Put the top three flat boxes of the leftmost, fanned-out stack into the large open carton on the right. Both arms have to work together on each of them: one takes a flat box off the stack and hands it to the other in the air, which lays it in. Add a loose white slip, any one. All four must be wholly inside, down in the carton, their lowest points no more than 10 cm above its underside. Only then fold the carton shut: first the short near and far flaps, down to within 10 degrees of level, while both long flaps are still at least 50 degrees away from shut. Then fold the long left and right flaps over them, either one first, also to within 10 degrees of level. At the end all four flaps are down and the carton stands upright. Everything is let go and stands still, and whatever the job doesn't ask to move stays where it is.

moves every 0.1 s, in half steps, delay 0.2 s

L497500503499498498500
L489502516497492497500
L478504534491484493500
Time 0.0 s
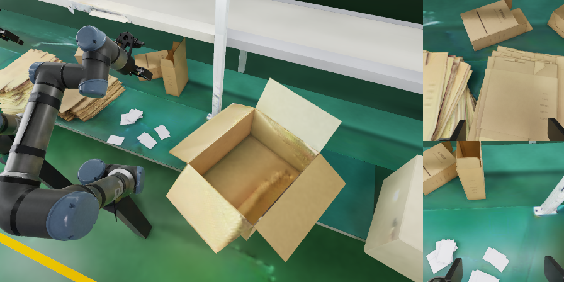C556 R431671448520586547592501460087 L270674514516588545593502464088

L462508558484472489500
L444514583478462485500
L431524606472450481500
L416536628467440479500
L403554649463430479500
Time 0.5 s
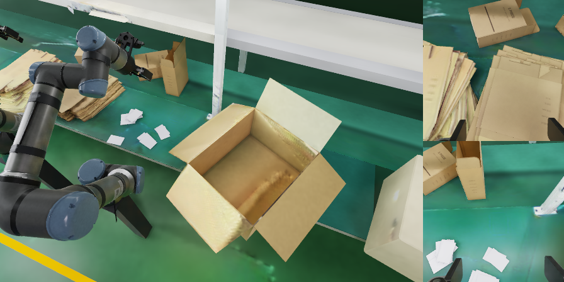C556 R431671448520586547592501460087 L264676523515590540597493479088

L393574666460422478500
L385596678456416480500
L382618686455412482500
L379642690454408485500
L408616645465430489500
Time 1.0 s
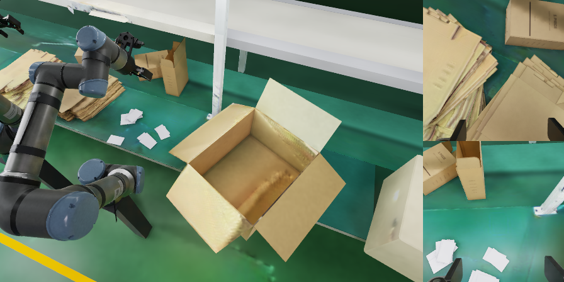C556 R431671448520586547592501460087 L248687547512596525596482521088

L409634642466428491500
L412650639465428494500
L409676642463422496500
L409696642462420499500
L431656606470438500500
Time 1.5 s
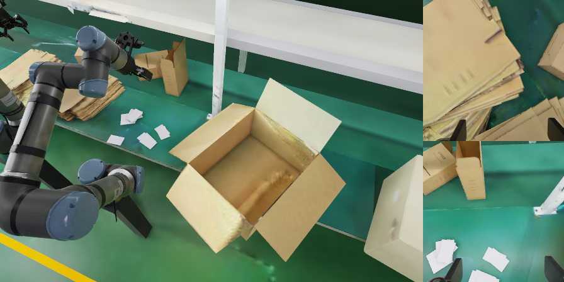C556 R431671448520586547592501460087 L235706567510599512581485556088

L436660598473440503500
L442660586474444505500
L445662580474446505500
L450656572476450506500
L459636557480458504500
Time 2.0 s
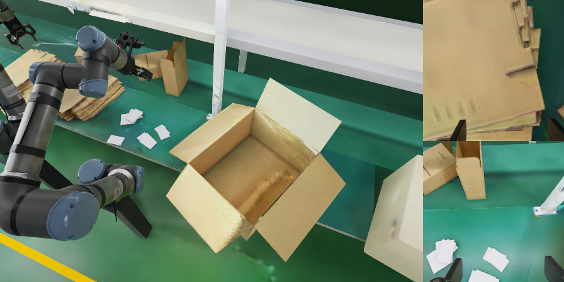C556 R431671448520586547592501460087 L224731583507600499558497582088

L472604541485468505500
L483570525491478504500
L491542515494488502500
L495522509498494501500
L498512505
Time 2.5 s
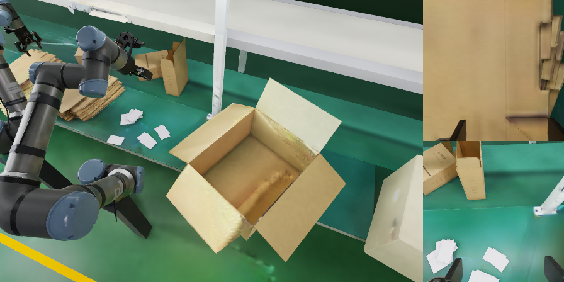C556 R431671448520586547592501460087 L219747590506599492542505591088

L500506504
L499504503
L501502502
hold
hold
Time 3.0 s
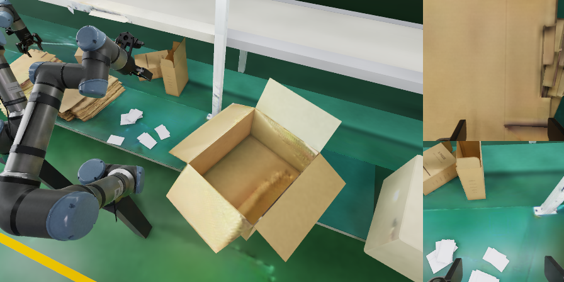C556 R431671448520586547592501460087 L219749591506599491541506591088

hold
L500500500500500500487
L500502500500500500487
L501504502500500500487
L501506502
L501508502
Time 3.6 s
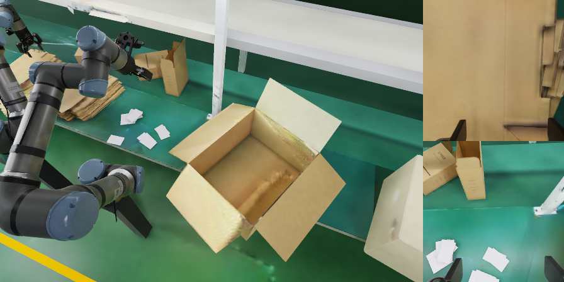C556 R431671448520586547592501460087 L219749591506599491541505591075

L501508502
L501508502
L501510502
L500510500
L500510500
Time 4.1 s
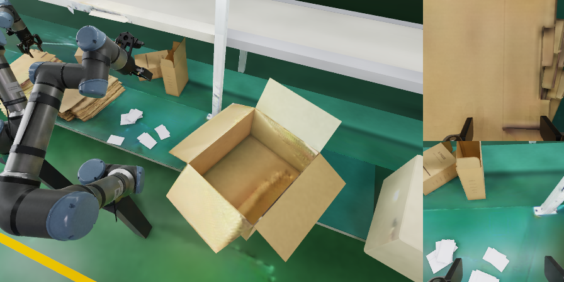C556 R431671448520586547592501460087 L219750591506599492541505591075

L502510499500502500500
L502510499
L502510499
L503510501
L503510501
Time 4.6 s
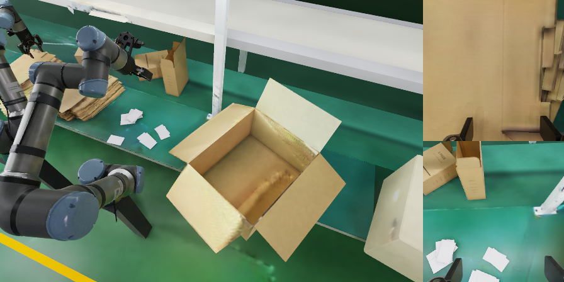C556 R431671448520586547592501460087 L219751592506599492541505591075

L501510502
L500510500
L500510500
L500510500
L502510499
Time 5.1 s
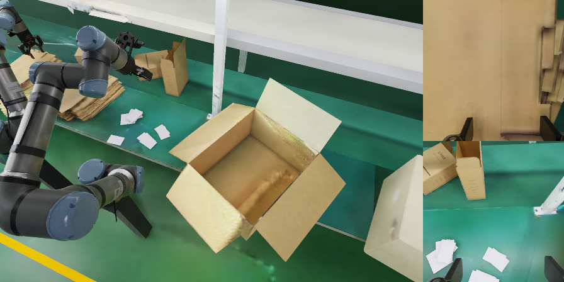C556 R431671448520586547592501460087 L219752592506599492541505591075

L502510499498502501500
L502510499
L502510499
L502508499
L500508500
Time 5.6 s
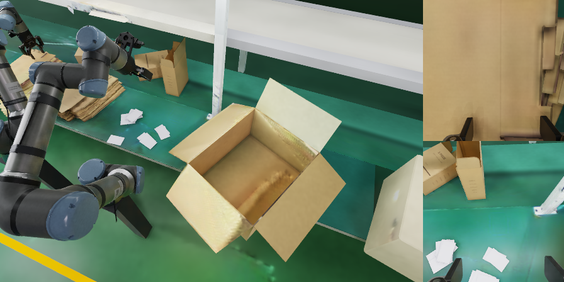C556 R431671448520586547592501460087 L219753592506599491542505591075

L500506500
L500500500
hold
hold
hold
L500502500
L500504500
L500504500
L500504500
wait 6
L507498510
L515490530
L521488539
L518488536
L514492527
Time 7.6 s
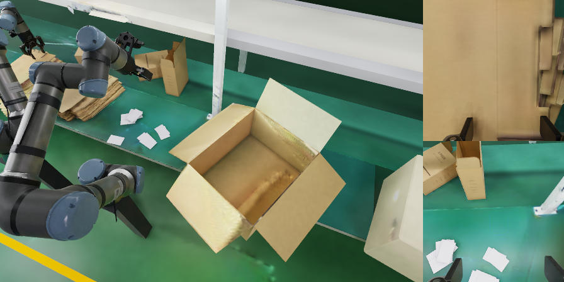C556 R431671448520586547592501460087 L220753595505599491542506591075

L509494516
L505498507
L502498504
hold
hold
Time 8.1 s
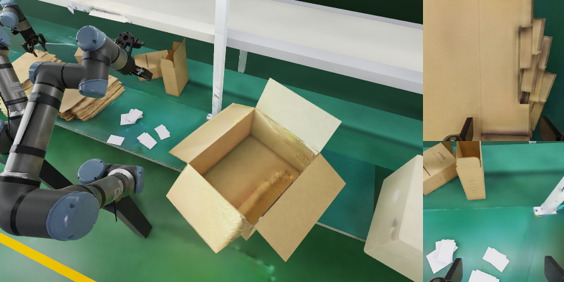C556 R431671448520586547592501460087 L221752597505599491542506591075

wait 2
L499506498
L499510498
L499510498
L501510497
L498508496
L498504496
L497504493
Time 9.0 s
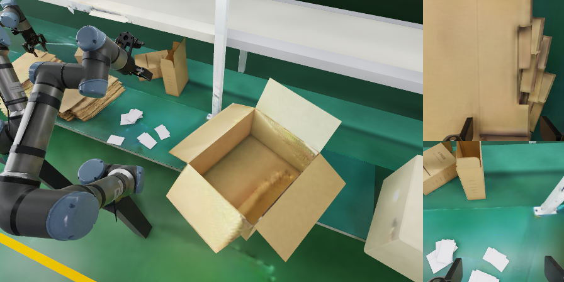C556 R431671448520586547592501460087 L222753597506599491542506591075

L496502491
L490502482
L483498475
L477498466
L473498462
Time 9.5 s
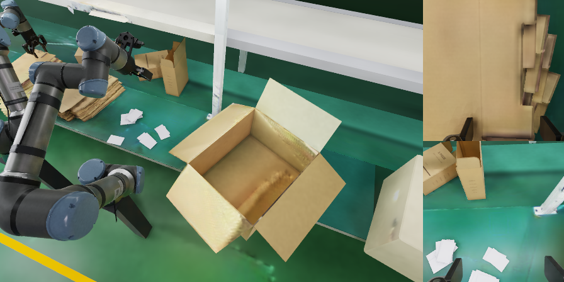C556 R431671448520586547592501460087 L221754596506599491542506591075

L471498458
L473498462
L473498462
L473498462
L472498460
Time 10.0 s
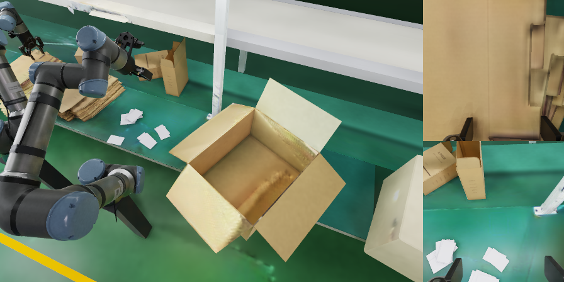C556 R431671448520586547592501460087 L218754590506599491542506591075

L471498458
L470498456
L474498461
L479488472
L487478484
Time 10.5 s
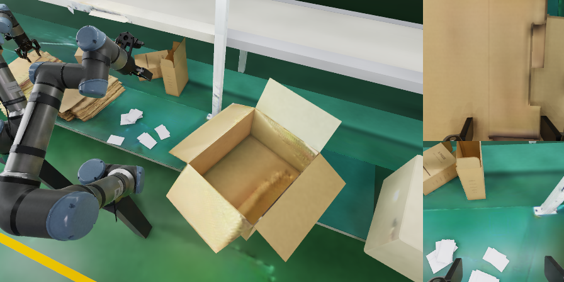C556 R431671448520586547592501460087 L214755585506599491542506591075

L471456464506502498500
L456436438511504495500
L438422413516508491500
L429412396518510490500
L423408387519512489500
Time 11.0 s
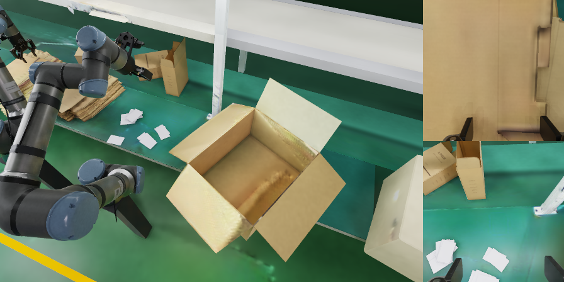C556 R431671448520586547592501460087 L210749579507600493543503590075

L420404382520512491500
L420404380522512490500
L421404377522512490500
L421404377521512489500
L421404377521512489500
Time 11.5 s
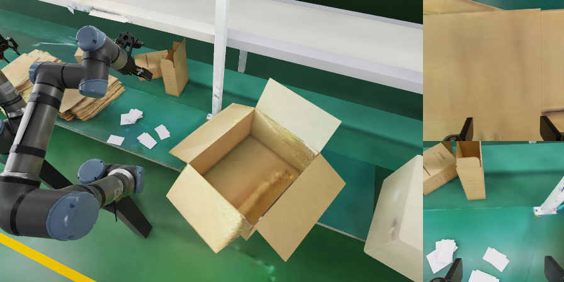C556 R431671448520586547592501460087 L198735562512599503548491587075

L421404377521512489500
L421404377521510489500
L440426406517508493500
L459450435511506495500
L477470462506504498500
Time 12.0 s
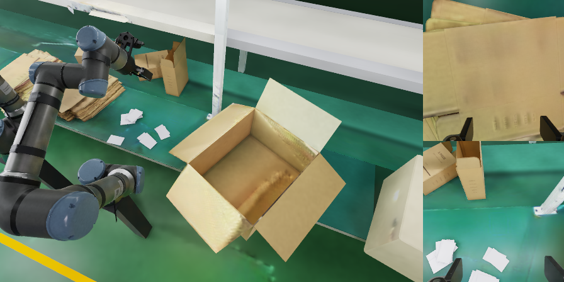C556 R431671448520586547592501460087 L185720543519597513553478582075

L489484479
L495492489
L498494494
L497496499
hold
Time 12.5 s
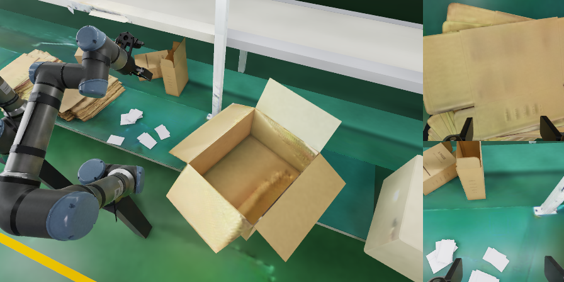C556 R431671448520586547592501460087 L183718540520597514554477581075

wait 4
L500504500
L492514497499504494500
L483526492499510487500
L473542488499516478500
L461556480502522469500
L449570474504526459500
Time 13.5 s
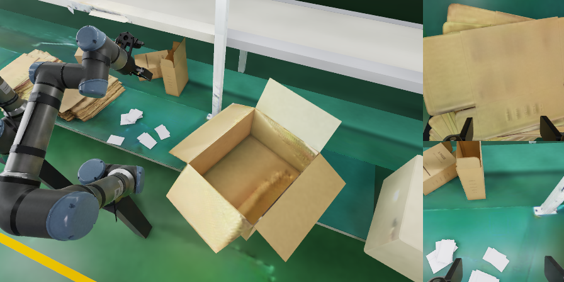C556 R431671448520586547592501460087 L182719539523596514555475580075

L441580469509530450500
L431586462515530443500
L425590458524530439500
L419590454533528436500
L413588450541522434500
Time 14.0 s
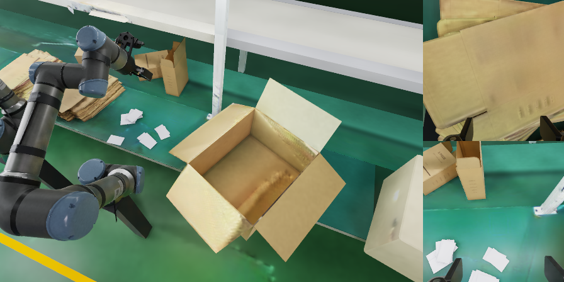C556 R431671448520586547592501460087 L174731535547588512558459570075

L408586448548516435500
L404582446555510437500
L402576444560502441500
L399572443561496445500
L402566444562490451500
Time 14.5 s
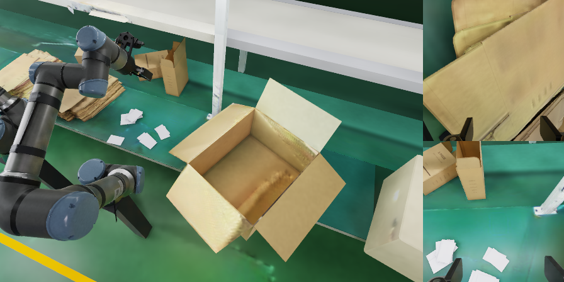C556 R431671448520586547592501460087 L159745527576560525543424549075

L405562447559486459500
L413554450555482465500
L422548455547482473500
L436538462539482479500
L452528471529486485500
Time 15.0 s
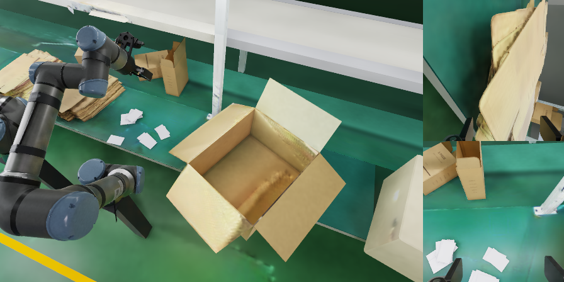C556 R431671448520586547592501460087 L147753520584535542524407528075

L470518480518490490500
L482512488511494495500
L491506493506496498500
L494504496
L497502497
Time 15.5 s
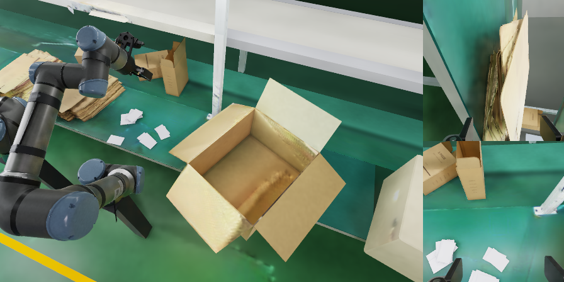C556 R431671448520586547592501460087 L141756517583524550518403518075

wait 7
L523504514507502491500
L567508539521502469500
L604512564534498448500
L612512571534496444500
L588510558528496455500
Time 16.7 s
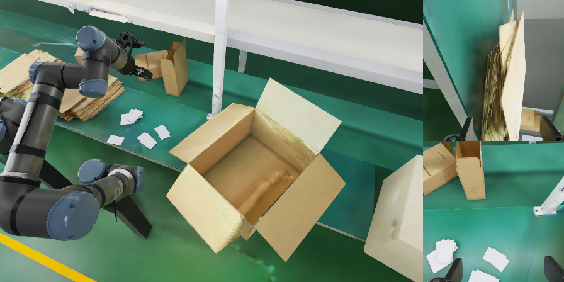C556 R431671448520586547592501460087 L147757520585512552507401510075

L556506539518496471500
L531504521508498483500
L516502511503500492500
L507500506
L504500505
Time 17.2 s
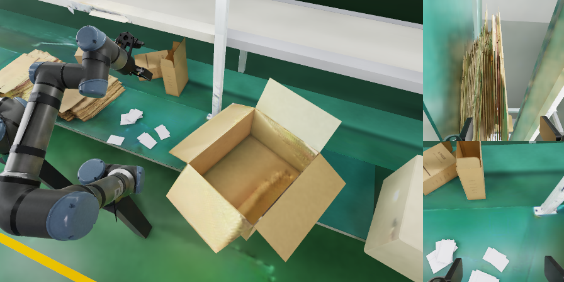C556 R431671448520586547592501460087 L155758525584493554491400501075

hold
hold
hold
hold
hold
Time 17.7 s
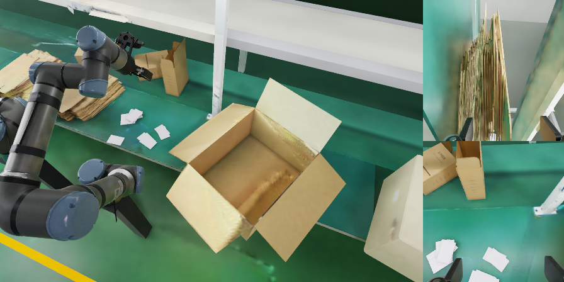C556 R431671448520586547592501460087 L156758526584492553490400501075

hold
L499500498500498500460
L499500498500498500460
L499500498500498500460
hold
L499498498500500500460
L500498500500500500460
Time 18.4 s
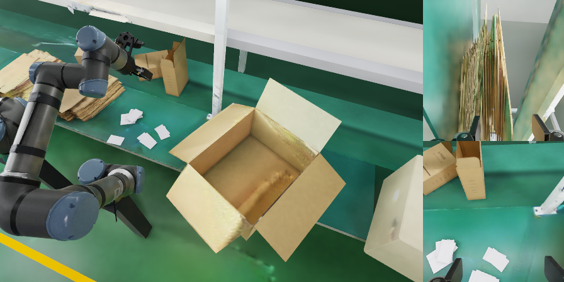C556 R431671448520586547592501460087 L156759526584493554490400501045

L500498500500500500465
L500498500500500500465
L500498500500500500479
L500500500500500500493
hold
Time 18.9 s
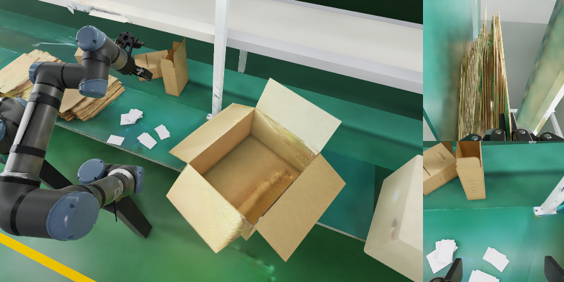C556 R431671448520586547592501460087 L156758526584493554491400501003

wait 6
L512458497502502499497
L524414494
L560386492508514503497
L589372490513522505497
L620376490518534507497
L639384488522540510497
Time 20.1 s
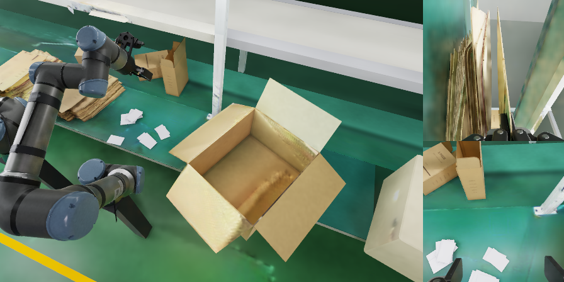C556 R431671448520586547592501460087 L160749525585492552491400500003

L612414491518534507497
L618418490521536508497
L624420490522536510497
L637412489524540511497
L649406488527544512497
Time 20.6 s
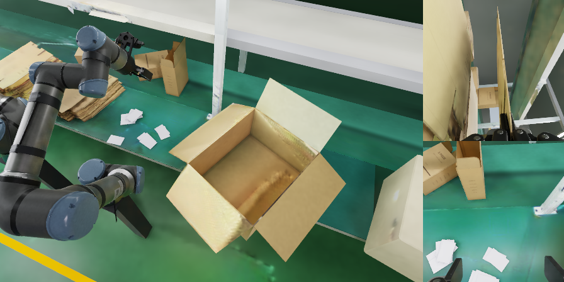C556 R431671448520586547592501460087 L177734524593492535495401491003

L656402487527546512497
L622426491521536508497
L622424491521538508497
L624422490521538508497
L637414489524542509497
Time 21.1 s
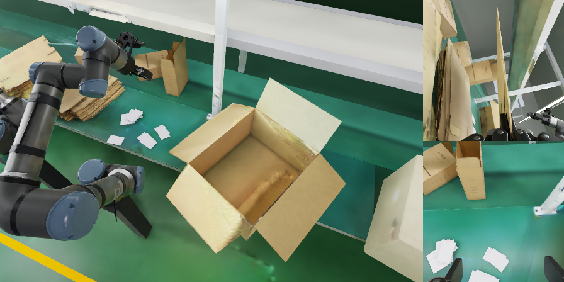C556 R431671448520586547592501460087 L200720522599495511497403478003

L648408488526544510497
L656404487527546512497
L620426490522536510497
L584448492516526506497
L548470495508516503497
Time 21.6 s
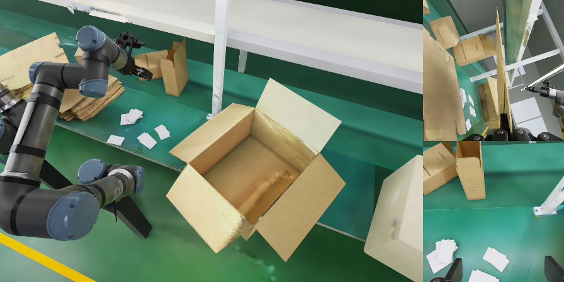C556 R431671448520586547592501460087 L219708521600500491497406467003

L524484496505508502497
L512492497
L506496499
L504498498
hold
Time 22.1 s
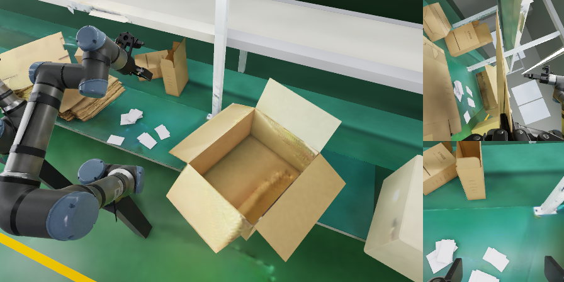C556 R431671448520586547592501460087 L225704520599502485496407464003

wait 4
L508500503
L533500512499504503497
L573498523499510507497
L625496533501516513497
L679494536503522518497
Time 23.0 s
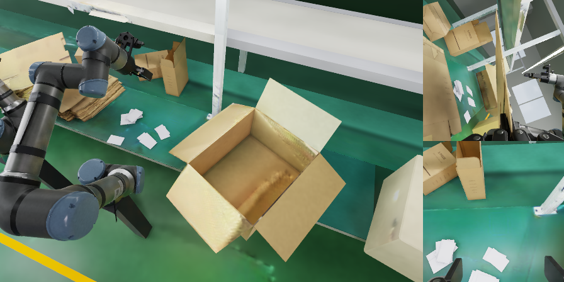C556 R431671448520586547592501460087 L227704521599502484496407464003

L732492532508528523497
L778490519511534526497
L726492509510528522497
L754490488511532521497
L780486462516534521497
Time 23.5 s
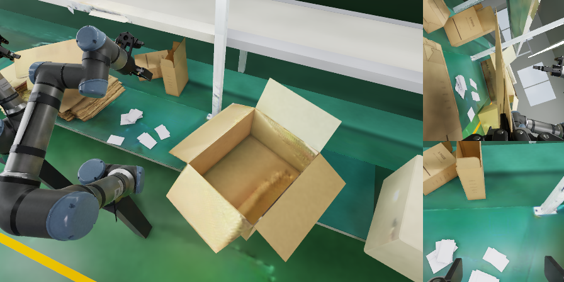C556 R431671448520586547592501460087 L258703526595513471501408461003

L728488462513528516497
L759484434517532514497
L691488443513524510497
L725482411517528510497
L753478375521532508497
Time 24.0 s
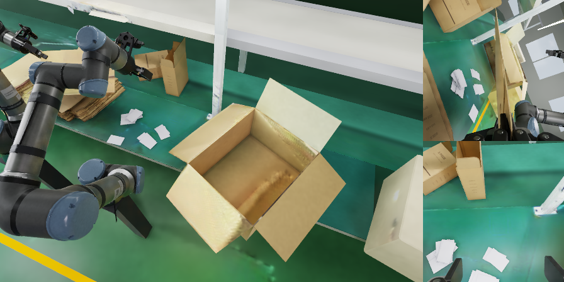C556 R431671448520586547592501460087 L297702519587525457503411454003

L708480390518526505497
L728474351521532504497
L663480383514524503497
L680474348517528499497
L688470314518532497497
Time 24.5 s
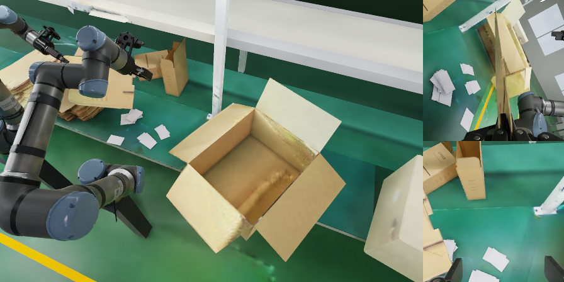C556 R431671448520586547592501460087 L327699504579532448499416446003

L650474343515526495497
L649470316515528494497
L636468301516528491497
L626464288515530489497
L611466293512530488497
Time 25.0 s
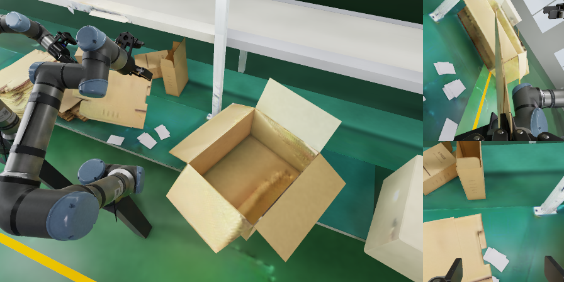C556 R431671448520586547592501460087 L351695479572535440489421440003

L586468317510526489497
L560476361508520492497
L536484408504512494497
L520490446503506497497
L511494471
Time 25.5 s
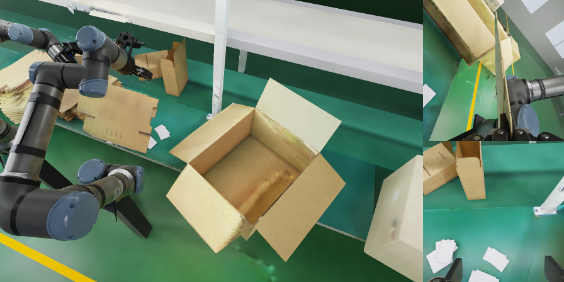C556 R431671448520586547592501460087 L365691453565536433477425438003

L504496485
L503498492
L503498497
hold
hold
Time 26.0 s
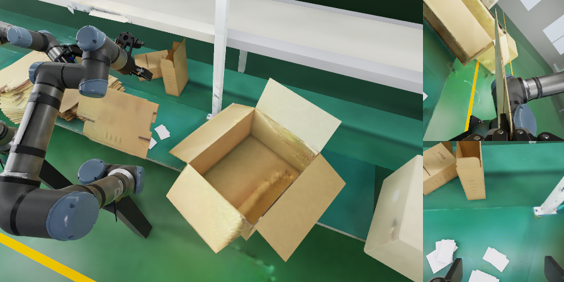C556 R431671448520586547592501460087 L366690449565536433476426437003

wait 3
R498502501498502501500
R496506502494506507500
R491514504488514512500
R485522506480522520500
R479530507471532528500
R473536507462544534500
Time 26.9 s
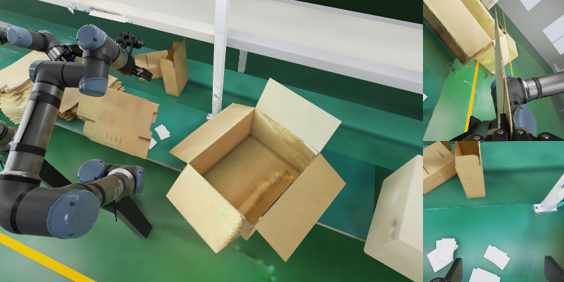C556 R430673449518589542589503455087 L366690449565536433476426437003

R466542506454554540500
R461544501446566541500
R457544497439576540500
R453540492433584536500
R451534488426590530500
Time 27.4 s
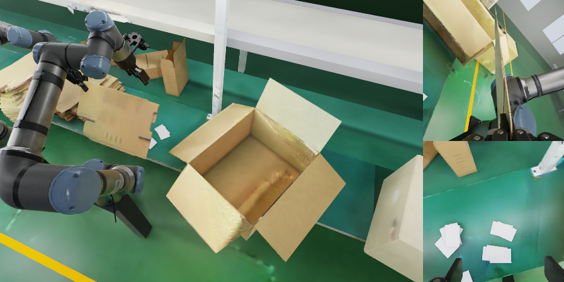C556 R425679449508599515572505431087 L366690449565536433476426437003

R448526486421596523500
R447518484416598517500
R447508484413598510500
R449498483411596501500
R451490487413590494500
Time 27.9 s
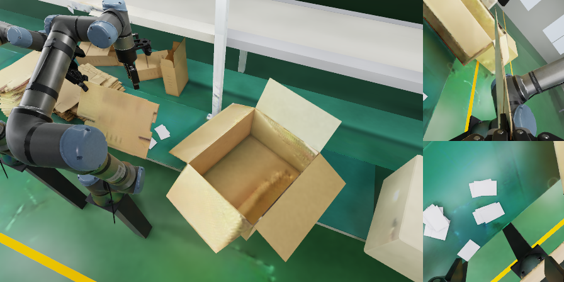C556 R417683447493596474532477408087 L366690449565536433476426437003

R454482489416584488500
R458478494421576484500
R462476499427566482500
R468476501436556482500
R476478504447544484500
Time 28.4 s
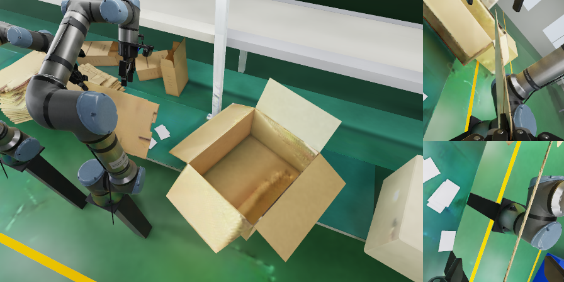C556 R411681446480580444495442419087 L366690449565536433476426437003

R482484503462530488500
R488488503474520491500
R494494502487512495500
R496496502493506499500
hold
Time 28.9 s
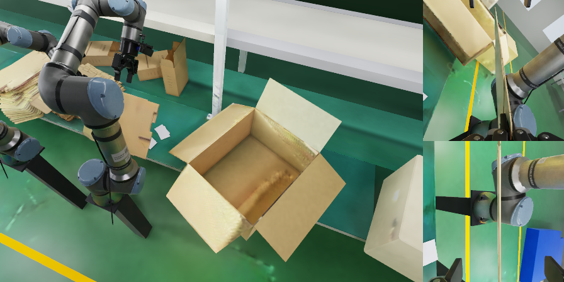C556 R408679446473568431477426436087 L366690449565536433476426437003

hold
hold
hold
hold
hold
